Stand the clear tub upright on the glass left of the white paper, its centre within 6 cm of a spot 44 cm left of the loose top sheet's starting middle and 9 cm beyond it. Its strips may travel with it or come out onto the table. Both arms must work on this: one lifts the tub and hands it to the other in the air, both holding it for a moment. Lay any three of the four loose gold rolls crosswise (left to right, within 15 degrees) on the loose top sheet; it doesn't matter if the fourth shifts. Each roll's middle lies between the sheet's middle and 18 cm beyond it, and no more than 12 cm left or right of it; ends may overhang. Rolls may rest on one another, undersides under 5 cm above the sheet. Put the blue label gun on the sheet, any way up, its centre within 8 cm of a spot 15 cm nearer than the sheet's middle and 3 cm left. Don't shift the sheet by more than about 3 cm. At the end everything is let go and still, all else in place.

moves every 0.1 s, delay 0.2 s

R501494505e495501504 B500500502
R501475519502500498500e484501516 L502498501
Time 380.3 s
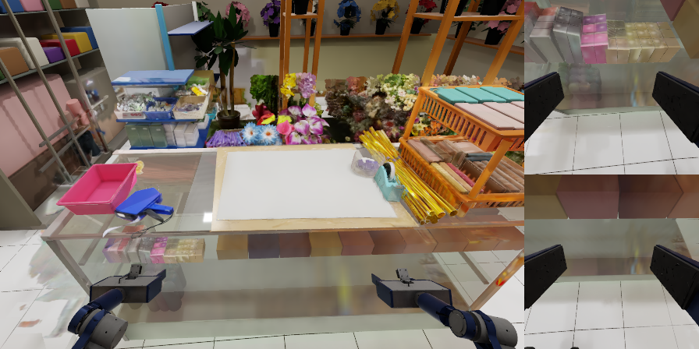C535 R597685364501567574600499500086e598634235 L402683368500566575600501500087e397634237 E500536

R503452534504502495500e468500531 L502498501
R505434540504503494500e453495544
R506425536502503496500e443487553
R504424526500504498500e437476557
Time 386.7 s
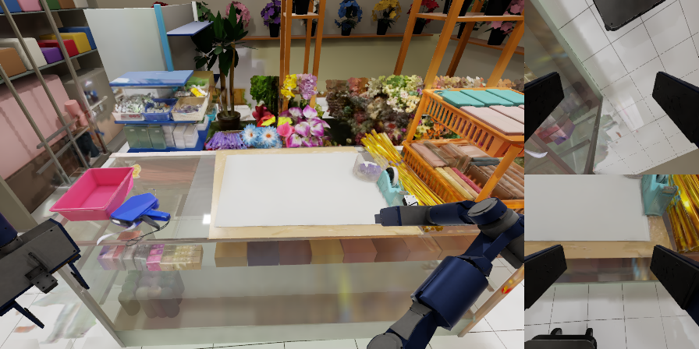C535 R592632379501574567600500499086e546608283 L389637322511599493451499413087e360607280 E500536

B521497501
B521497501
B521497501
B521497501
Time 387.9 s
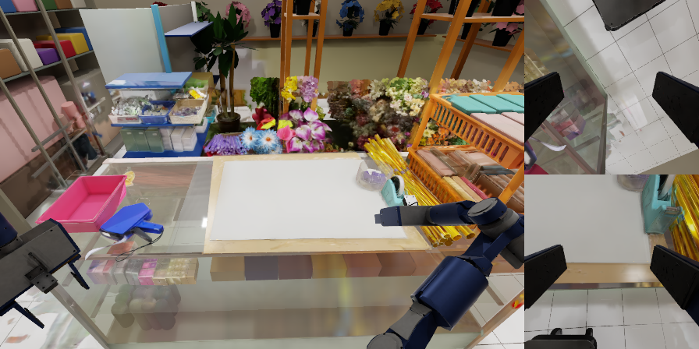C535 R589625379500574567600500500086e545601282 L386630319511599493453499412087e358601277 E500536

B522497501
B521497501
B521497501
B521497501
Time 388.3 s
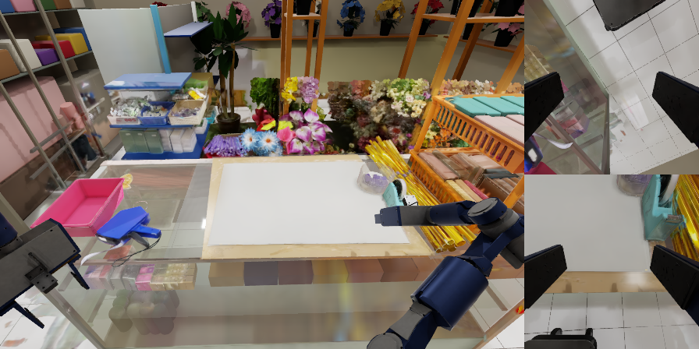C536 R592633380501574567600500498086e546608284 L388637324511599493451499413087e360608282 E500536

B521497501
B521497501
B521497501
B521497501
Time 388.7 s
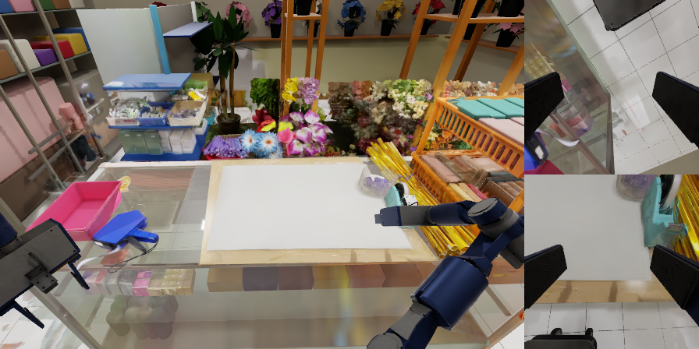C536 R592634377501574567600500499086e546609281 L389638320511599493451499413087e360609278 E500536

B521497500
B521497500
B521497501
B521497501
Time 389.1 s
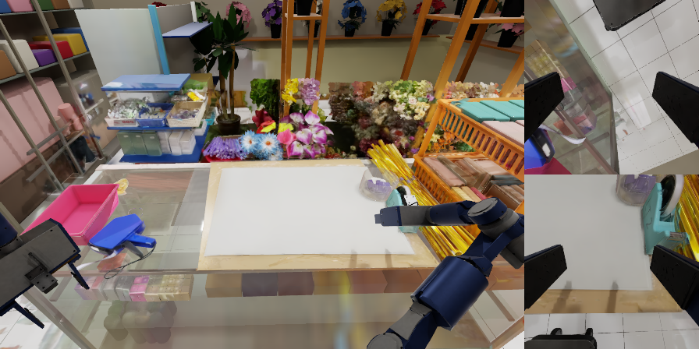C536 R590633378500574567600500500086e545609281 L387638319511599493452499412087e359609277 E500536

B521497501
B521497501
B521497501
B521497501
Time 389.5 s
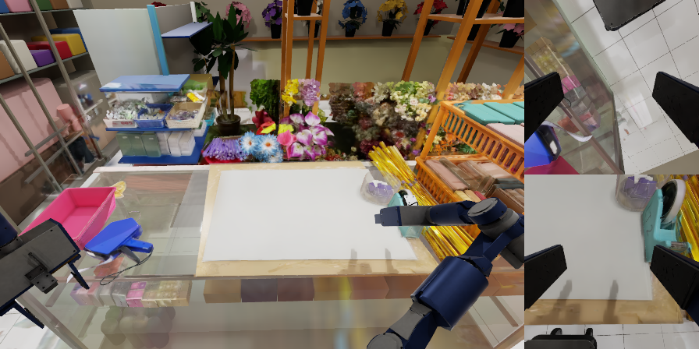C535 R592631379501574567600500499086e546607283 L388635322511599493451499413087e360606280 E500536

B521497501
B521497501
B521497501
B521497501
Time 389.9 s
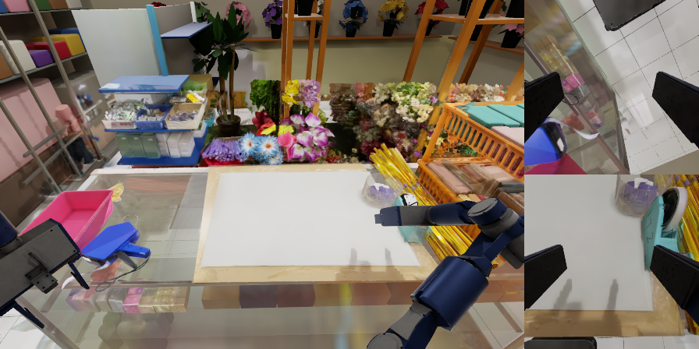C536 R589632378500574567600500500086e544607281 L386636318511599493452499412087e358607276 E500536

B522497501
B522497501
B522497501
B521497500
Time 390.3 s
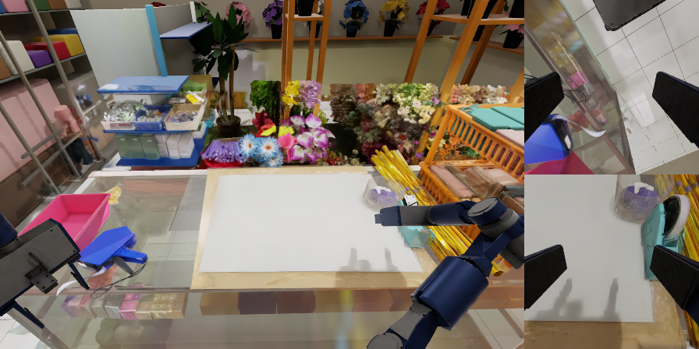C535 R593632380501574567600500499086e547608284 L389637322511599493452499412087e361608280 E500536

B521497500
B521497501
B521497501
B521497501
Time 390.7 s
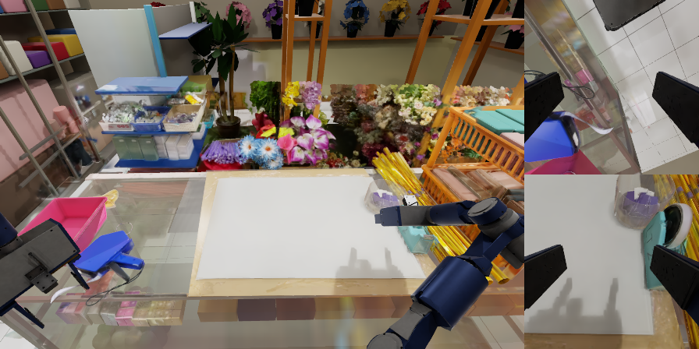C536 R591634379501574567600500499086e546609282 L388638321511599493452499412087e359609279 E500536

B521497501
B521497501
B521497501
B521497501
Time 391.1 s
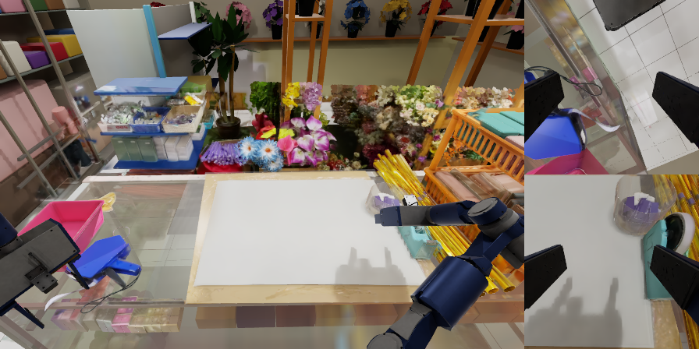C535 R591630376501574567600500499086e545605280 L387634319511599493452499412087e359605277 E500536

B521497501
B521497501
B521497501
B521497500
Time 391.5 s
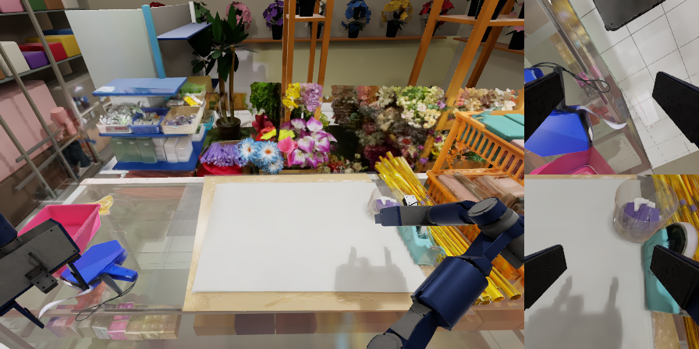C536 R591631378500574567600500499086e546606281 L388635319511599493452499412087e360606277 E500536

B521497501
B521497501
B521497501
B521497501
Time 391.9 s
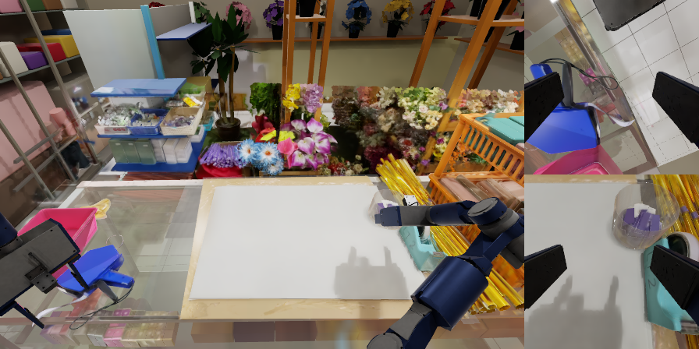C535 R592631380501574567600500499086e547606284 L389635322511599493452499412087e360606280 E500536

B521497501
B521497501
B521496501
B521496501
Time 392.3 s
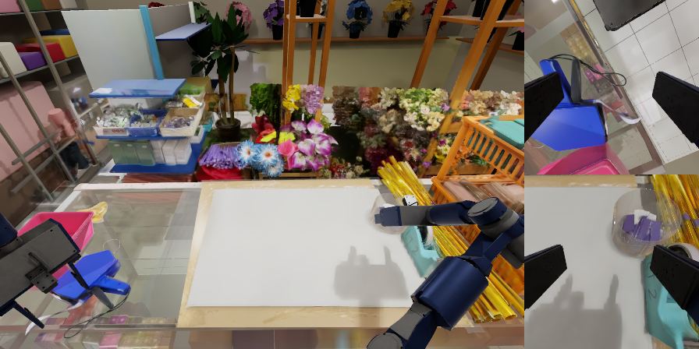C536 R591633378501574567600500498086e544609282 L387638322511599493451499413087e358609281 E500536

B521497501
B521497501
B521497501
B521497500
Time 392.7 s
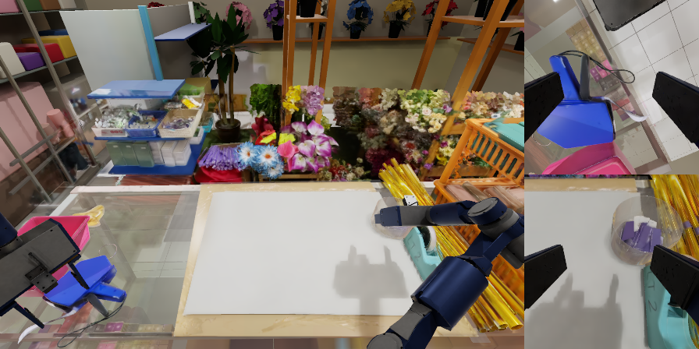C536 R587634378501574567600500499086e542609282 L384638321511599493452499413087e355609279 E500536

B522497500
B522497501
B522497501
B521497501
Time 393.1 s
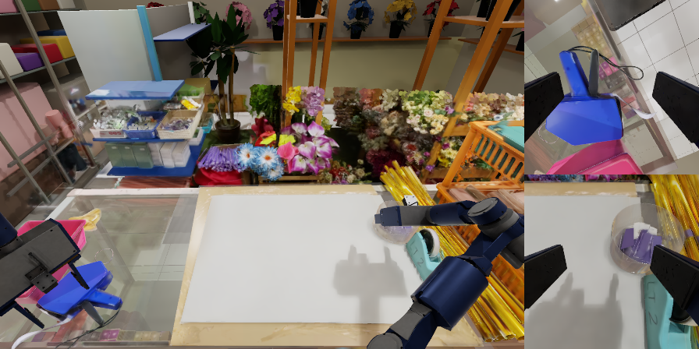C536 R594635380500574567600500499086e549611284 L391640322511599493452499412087e363610280 E500536

B521497501
B521497501
B521497501
B521497500
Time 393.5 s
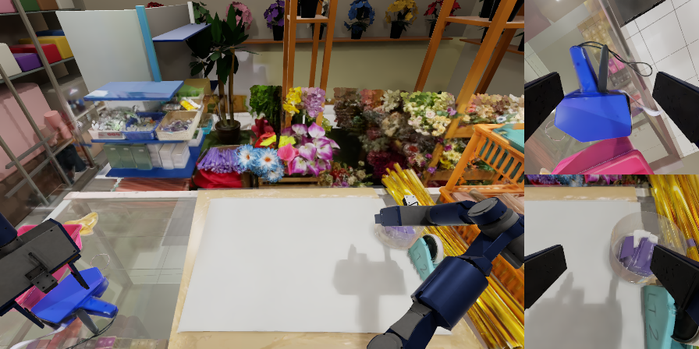C536 R590632377501574567600500499086e545608281 L387637320511599493452499413087e358608278 E500536

B516497500
B511498500
B507499500
hold
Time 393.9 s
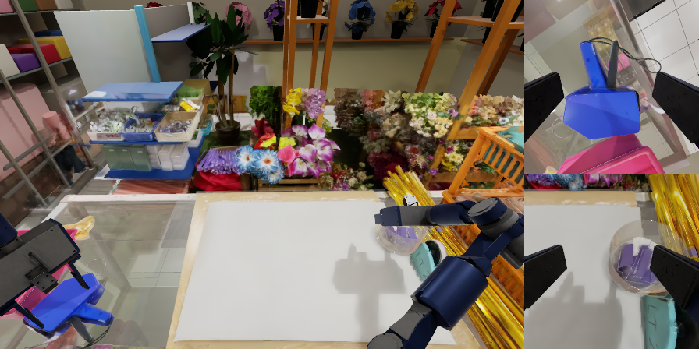C536 R593632379501574567600500499086e547607283 L389636322511599493452499413087e360607280 E500536

hold
hold
hold
R500505504499500500460 L500506501
R501509507499500500460 L500512501
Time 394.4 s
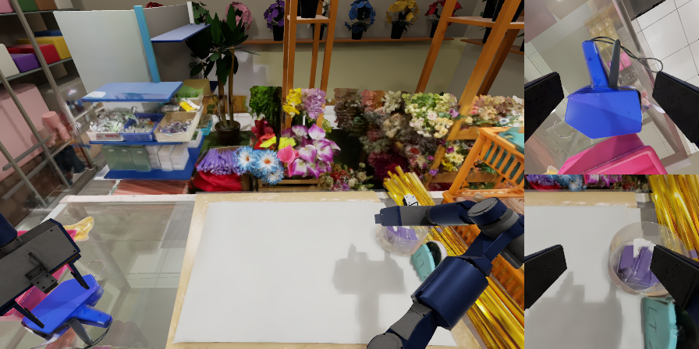C535 R592632381501574567600500499086e547608284 L389637323511599493452499412087e360608280 E500536

R501509508500500500472 L500514501
R501509509500500500485 L500514501
R501509509500500500494 L500514501
R501509507 L500513501
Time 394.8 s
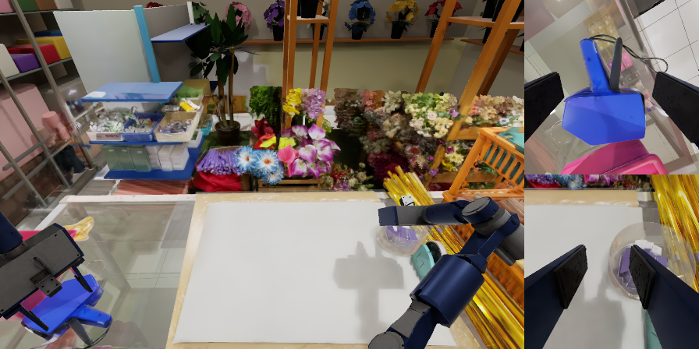C535 R592635384500575566600500500040e548608285 L389641323512599493452499413087e360609278 E500536

R500509507 L501514500
R500510507 L501515500
R500510507 L500514501
R501510506 L500513501
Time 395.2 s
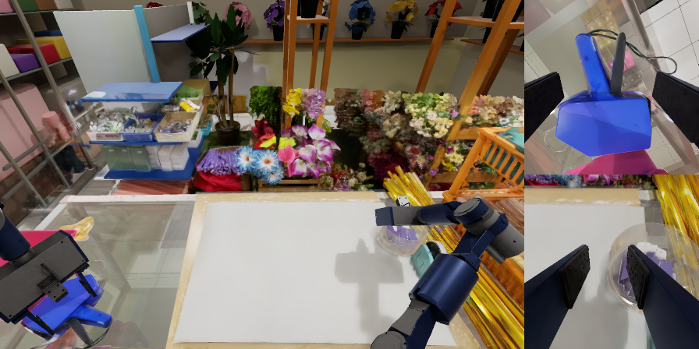C535 R592639387500575566600500500037e549609285 L389647323511599493452499412087e360611276 E500536

R501509505 L500512501
R500508505 L500511500
R500507504 L500509500
R501507503 L499508501
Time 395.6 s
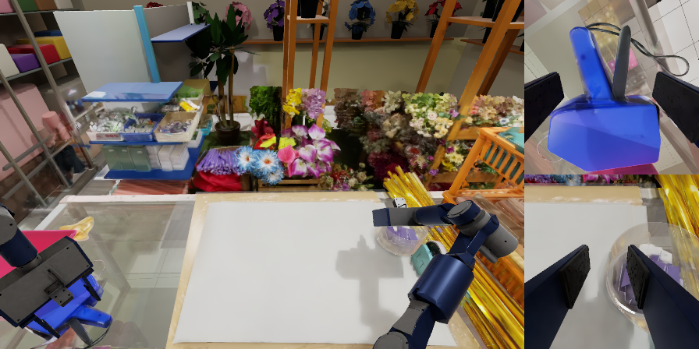C535 R592642390500575567600500500037e551610286 L389652324511599493452499412087e361613273 E500536

R500507502 L498508501
R500506502 L498507500
R500506502 L499506500
R500505501 L499506501
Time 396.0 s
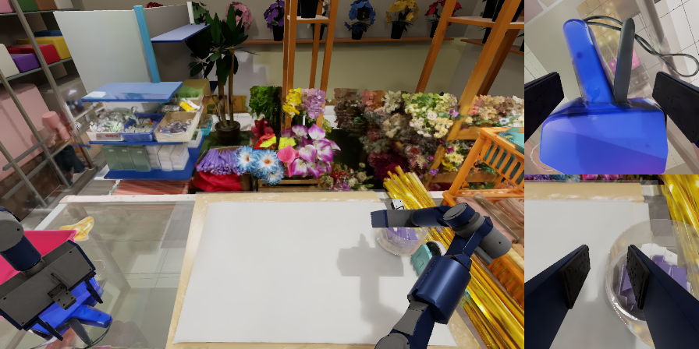C535 R592645391500575567600500500037e551610285 L389655324511599493451499413087e361614272 E500536

R500505501 L499506500
R500505501 L499505500
R501504501 L499504500
R500503501 L499504500
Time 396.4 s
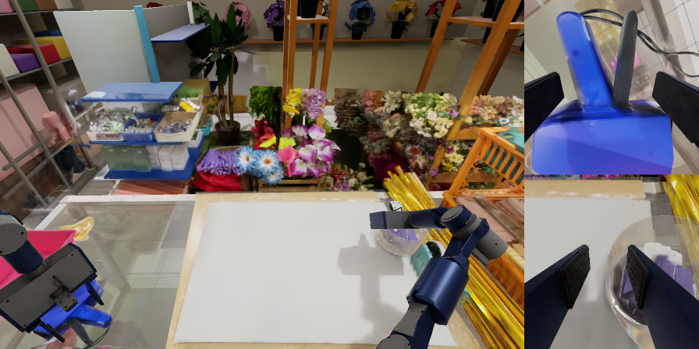C535 R592647392500575567600500500037e552611285 L388658324511599493452499413087e361614271 E500536

R500503501 L499504500
R500504501 L499504501
R500504501 L499504501
R500503501 L499504500
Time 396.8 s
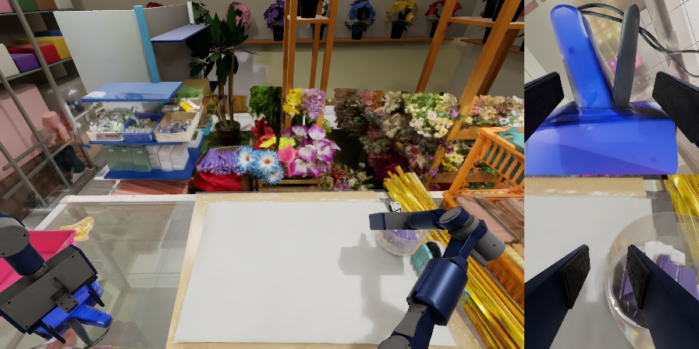C535 R592648392500575567600500500037e552611285 L388660324512599493452499413087e361615270 E500536

R501503501 L499504500
R500504501 L499504500
R500504501 L499504500
R500504501 L499504501
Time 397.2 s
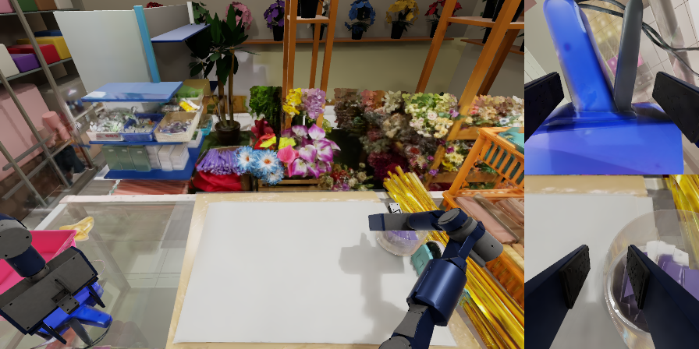C535 R592650393500575567600500500037e552612285 L388661324512599493452499413087e361615269 E500536

R500502500 L499502500
hold
hold
hold
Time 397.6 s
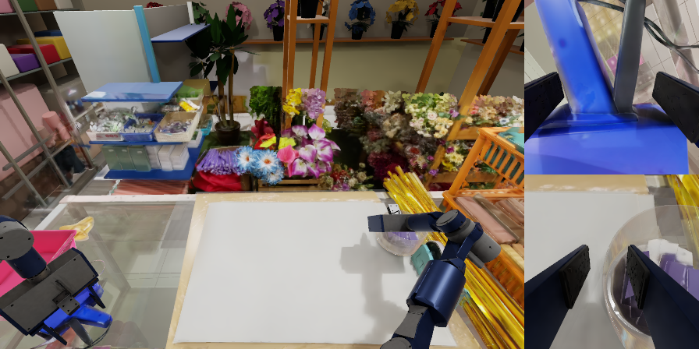C535 R592651393500575567600500500037e553612285 L387662324511599493452499413087e361615269 E500536

hold
R500500500500501501463 L500500500500499500460
R500501500500501501463 L500500500500499500460
R500501500500500500487 L500500500500500500460
R500500500500500500493 L500501500500500500460
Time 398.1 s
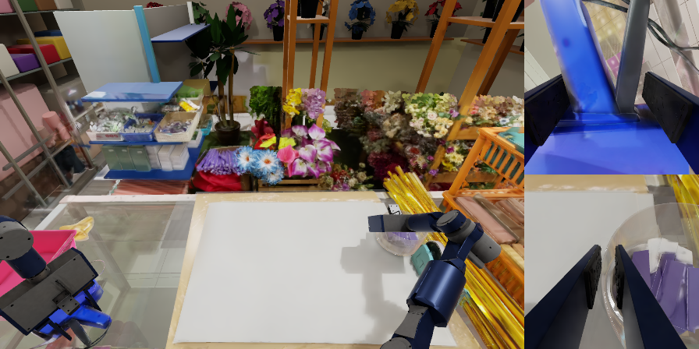C535 R593651393500575567600500499010e553612284 L387662324512599493452499412066e361615269 E500536

R500500500500500500493 L500501500500500500460
R500500500500500500493
R499495500 L502494500
R498490500 L504489500
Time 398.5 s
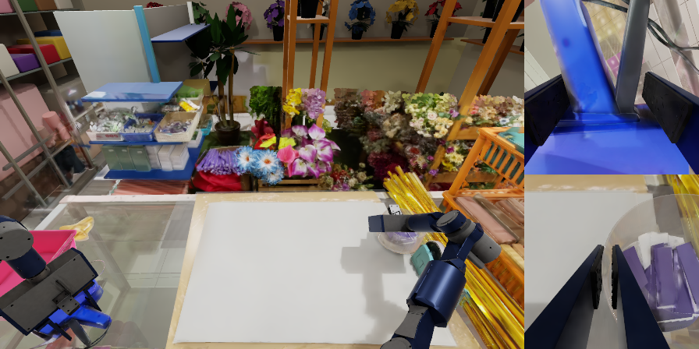C535 R593651393500575567600500499007e552612285 L387662324512599493452499412066e361615269 E500536

R498488501 L504486501
R498487501 L504486501
R497487500 L504486501
R497488500 L505487500
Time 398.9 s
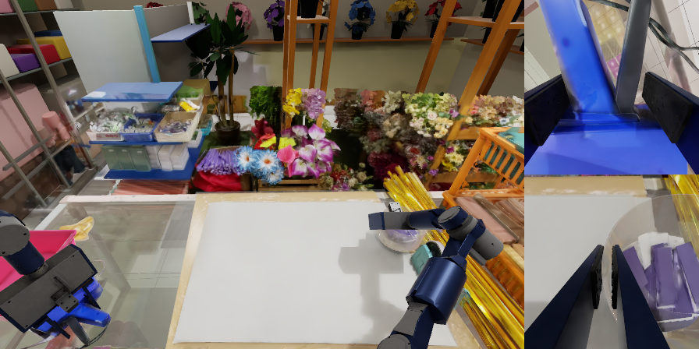C535 R592648393500575566600500499007e552611285 L388658324511599492452499412066e361614271 E500536

R498491500 L504490500
R498490501 L503489501
R498489500 L504487501
R498487500 L504486501
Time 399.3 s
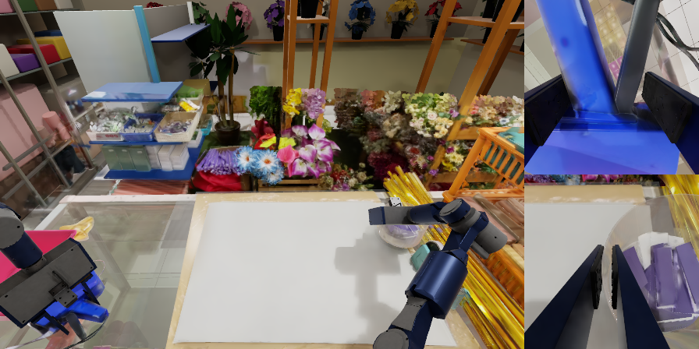C535 R591643393501575566600500499007e551609287 L390653324511599492452499412065e361613274 E500536

R497488500 L504487500
R497488501 L504487500
R497487501 L505486501
R498490500 L504489501
